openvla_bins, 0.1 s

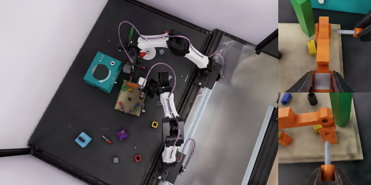R -45 -105 1373, -13 88 45, -94 -25 21, 12. L 10 -29 1336, -73 -8 68, 29 -94 20, 19. Camera 1369, 0 -22 -98

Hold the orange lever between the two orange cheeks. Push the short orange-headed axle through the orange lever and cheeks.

128 128 128 128 128 128 0 128 128 128 128 128 128 0
